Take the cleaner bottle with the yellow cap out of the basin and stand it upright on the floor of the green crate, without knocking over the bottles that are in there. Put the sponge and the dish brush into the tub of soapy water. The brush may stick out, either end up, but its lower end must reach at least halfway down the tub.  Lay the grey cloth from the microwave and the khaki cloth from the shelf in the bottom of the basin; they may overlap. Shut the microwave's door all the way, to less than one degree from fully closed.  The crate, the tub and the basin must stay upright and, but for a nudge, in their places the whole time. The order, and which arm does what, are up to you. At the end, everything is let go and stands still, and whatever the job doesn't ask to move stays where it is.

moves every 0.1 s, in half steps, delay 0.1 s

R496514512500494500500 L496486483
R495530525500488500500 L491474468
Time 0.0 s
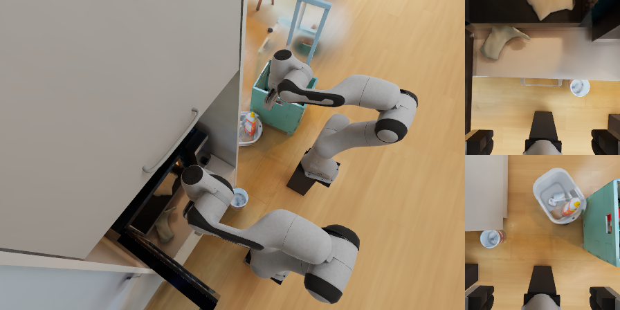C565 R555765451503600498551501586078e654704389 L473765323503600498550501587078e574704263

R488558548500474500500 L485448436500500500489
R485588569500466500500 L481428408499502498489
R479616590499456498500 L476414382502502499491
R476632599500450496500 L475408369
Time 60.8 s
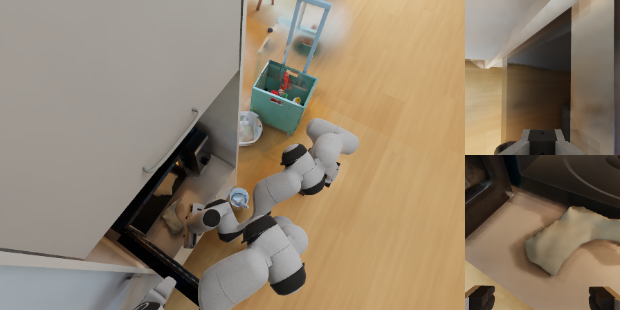C565 R447822307451587503505499600077e574746352 L445770241529583548545444570000e532697268

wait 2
R479506504500510496500
R458512508499520491500
R435522511497528488500
R424528511497530488500
R423534509496528491500
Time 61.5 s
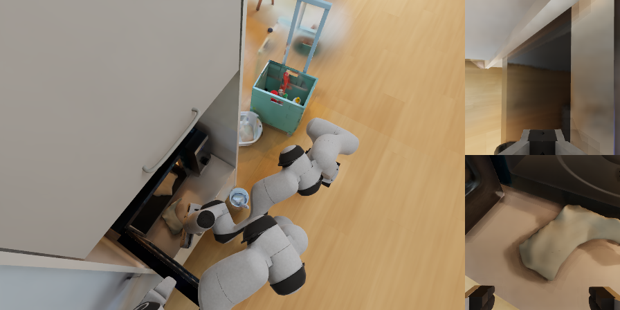C565 R442824309457590508515498599077e569752353 L445770241529583548545444570000e532697268

R438542504497520495500
R455544500496514498500
R470542498494510499500
R477532498494510499500
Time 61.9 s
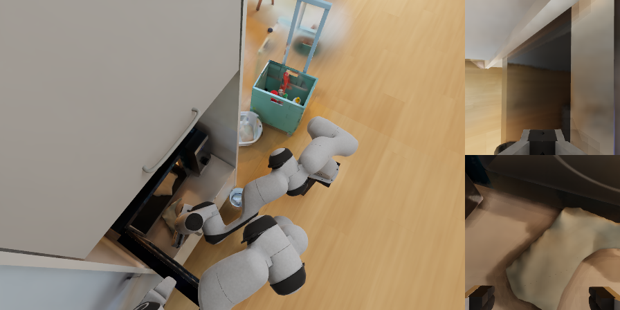C565 R435831310460591511521497598077e562765356 L445770241529583548545444570000e532697268

R481522500494508499500
R483516504493508500500
R484516508493506500500
R485516510493508500500
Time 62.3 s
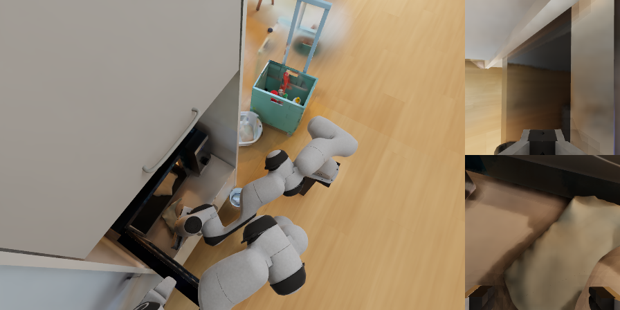C565 R435836309460591512522497598077e559772358 L445770241529583548545444570000e532697268

R485514510493508500500
R485510507493508500500
R487506509493506500500
R488504510494506499500
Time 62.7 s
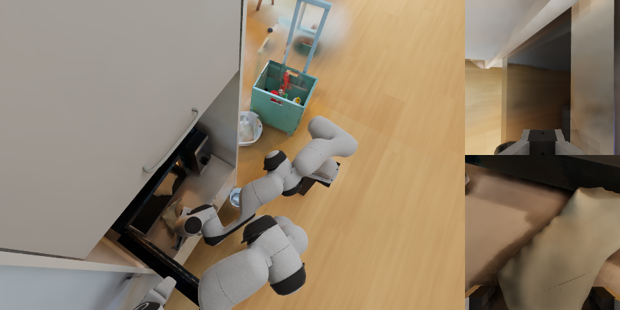C565 R434838309460591511522497598077e559774359 L445770241529583548545444570000e532697268

R489508509494508499500
R490508511494508499500
R490510511494508499500
R490512511494508499500
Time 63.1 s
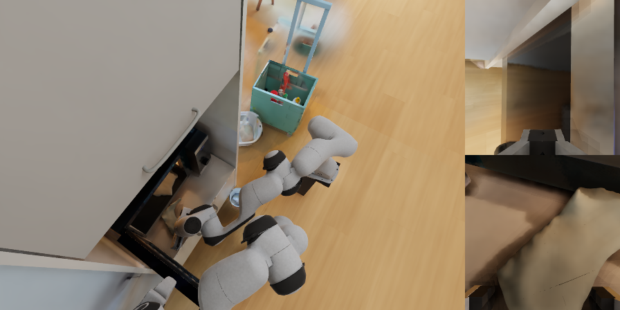C565 R434838308460591511521498598077e558775360 L445770241529583548545444570000e532697268

R491514513494508499500
R491516513494508499460
R491518513494508499460
R491518513494508499460
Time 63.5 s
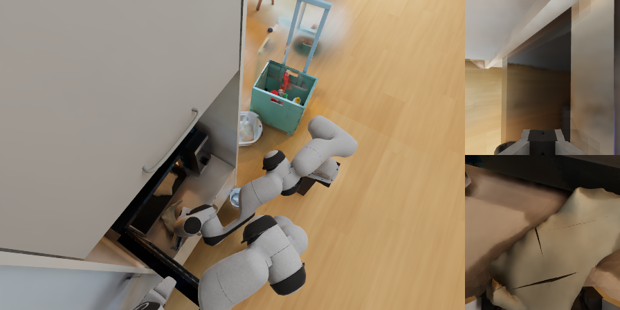C565 R433838308460591511521498598040e558776360 L445770241529583548545444570000e532697268

R491520513494508499460
R491512515496508498481e490510514
R490512521497510499487
R488512522497508499488
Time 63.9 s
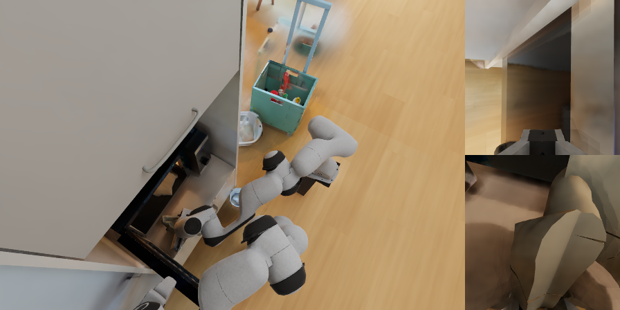C565 R434839307460591510521499598012e558777360 L445770241529583548545444570000e532697268

R488510522498508501488
R488510522498508501490
R488512522498508501490
R488512522498508501490
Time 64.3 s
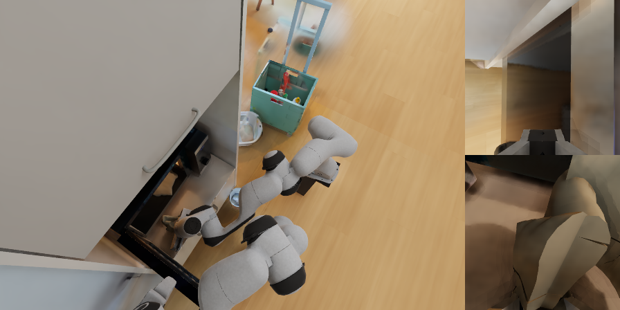C565 R434839307460591509521499598012e558777360 L445770241529583548545444570000e532697268

R488514522498508501490
R500500500500500500490
hold
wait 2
R498500504
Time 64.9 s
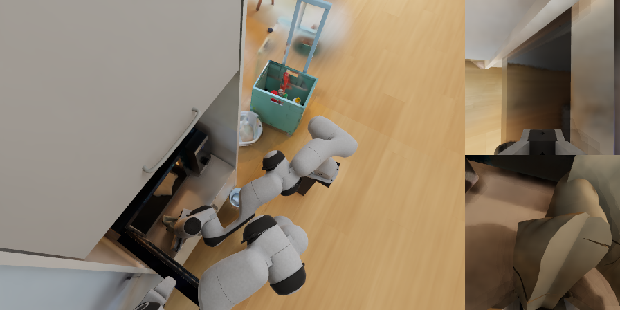C565 R434839306460591509520499598012e558777360 L445770241529583548545444570000e532697268

R498500504
R498500504
R499500506
R499500506
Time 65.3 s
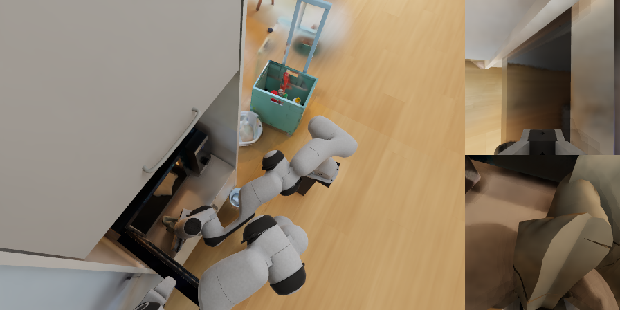C565 R434839306460591509520499598012e557777360 L445770241529583548545444570000e532697268

R499500506
R499500506
R499500506
R507480510499504498490
R514458515498506494490
R528420525497508488490
R542384535496510483490
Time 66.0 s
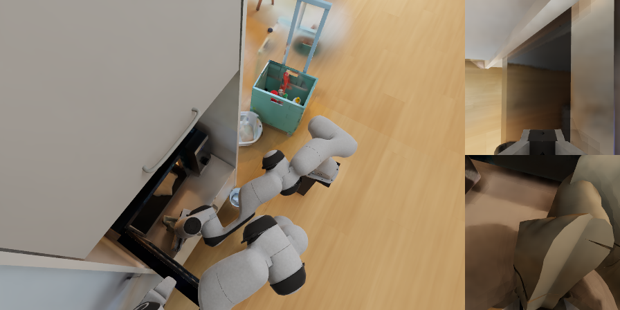C565 R435837306461592508521500598012e559772360 L445770241529583548545444570000e532697268

R568366546495512477490
R592362555493512471490
R634382568491512468490
R670406578489514464490
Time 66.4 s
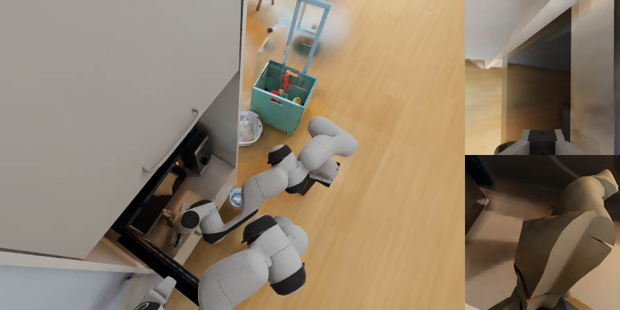C565 R441818310469595508525500597012e565753358 L445770241529583548545444570000e532697268

R698430589488514463490
R714442600488516463490
R714458610489516464490e626308585
R709470617488516467490e616330606
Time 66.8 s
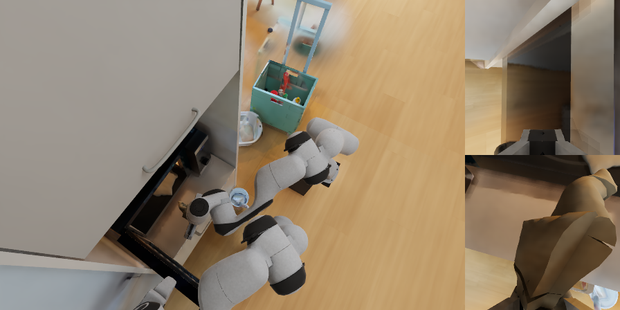C565 R466809318485599505531499595012e579728362 L445770241529583548545444570000e532697268

R697494625492516472490
R687512624494516475490
R675540627497516481490
R664560632499514484490
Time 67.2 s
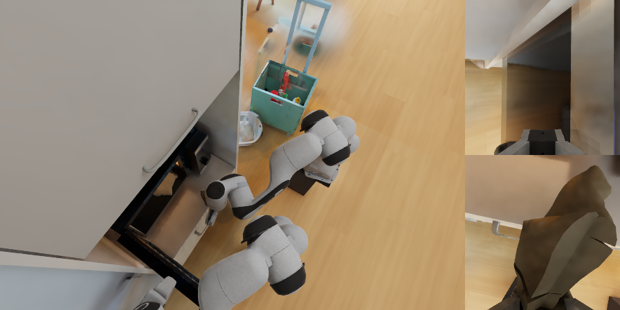C565 R491810332500600504536496593012e591711373 L445770241529583548545444570000e532697268

R651584638501514487490
R643600641502514489490
R639608641503514491490
R635610639503514491490
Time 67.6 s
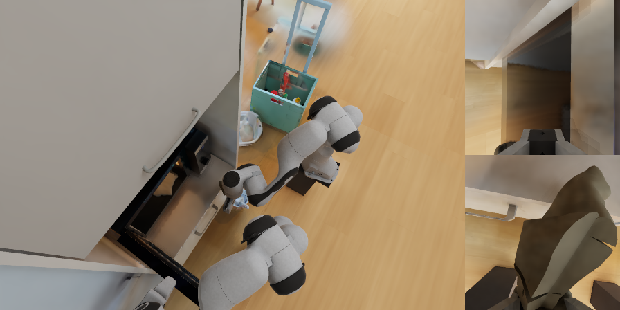C565 R510825351507600507540491591012e596705381 L445770241529583548545444570000e532697268

R634608637503512491490
R632608634503510491490
R629606633502510492490
R626608633501512490490e469508508
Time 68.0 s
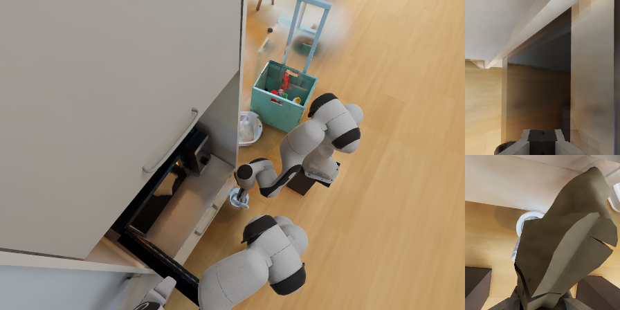C565 R529843369512599511542485589012e595705383 L445770241529583548545444570000e532697268

R611608638500510493490e450522499
R597608642503506493490
R569598655502500496490
R549590664502496499490
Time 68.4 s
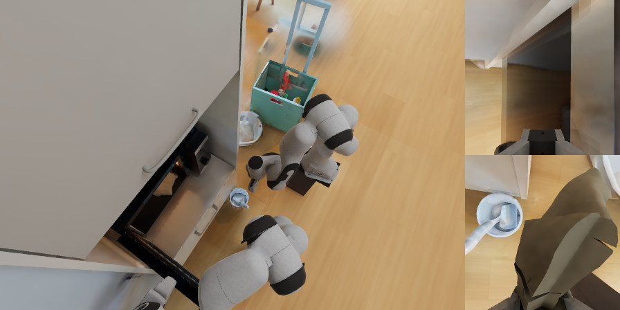C565 R544858388515598510542484589012e587708385 L445770241529583548545444570000e532697268

R517576674499490503490
R497566683499484506490
R474554693495480508490
R459546695495476510490
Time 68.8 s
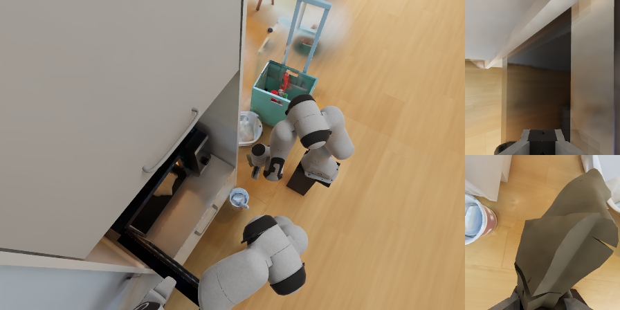C565 R544869414512599511533486593012e573715395 L445770241529583548545444570000e532697268

R446542697493472512490
R442542697493470512490
R443544696493470512490
R444548693493468512490
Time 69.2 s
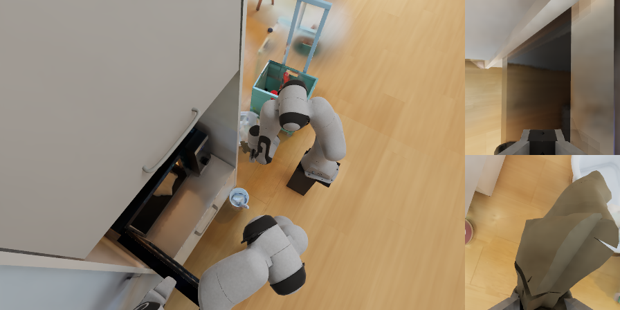C565 R535874444504600508518492598012e565722419 L445770241529583548545444570000e532697268

R445550691493468512490
R445552691493468512490
R445552691492468510490
R443552692492468510490
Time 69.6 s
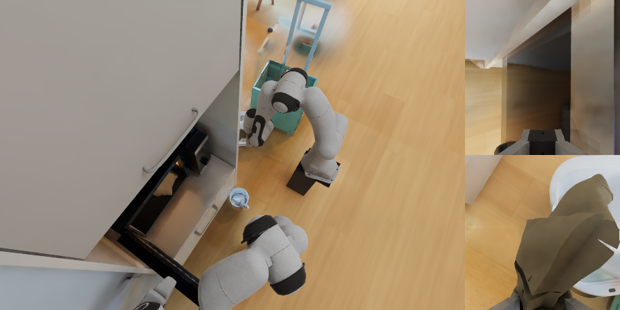C565 R526879472496600504500496600012e567730443 L445770241529583548545444570000e532697268

R442564680492470510490
R441576667491472513490
R442602631493476512490
R440624603493480512490
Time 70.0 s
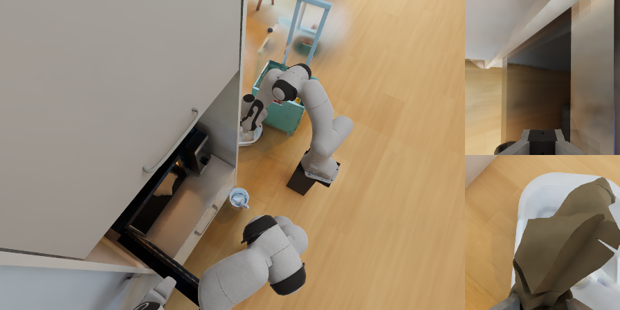C565 R517886497489599499484499599012e572744462 L445770241529583548545444570000e532697268

R441648571496484512490
R438664552496486512490
R454658539498490511490
R471648536498492508490
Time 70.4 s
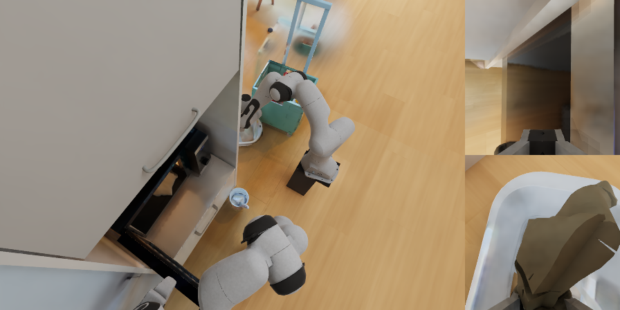C565 R508906504482598495476501597011e573765471 L445770241529583548545444570000e532697268

R496628534499494506490
R513610535
R530598531
R536594527
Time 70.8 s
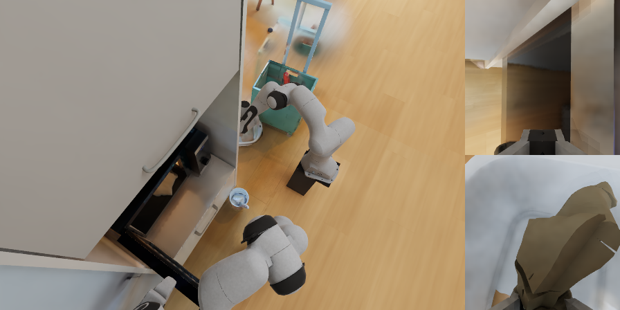C565 R508924506480598494474501597011e573784473 L445770241529583548545444570000e532697268

R536578522
R531566518
R520542516503498501540
R511522514503498501540
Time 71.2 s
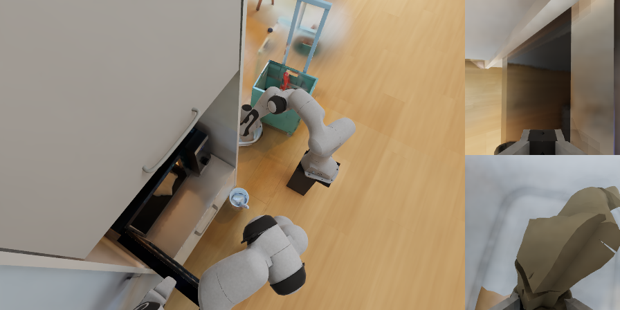C565 R512934507480598494475501597017e575793473 L445770241529583548545444570000e532697268

R507510515503498501540
R506504513502498499539
R508504512502498499521
R509504511502498499510
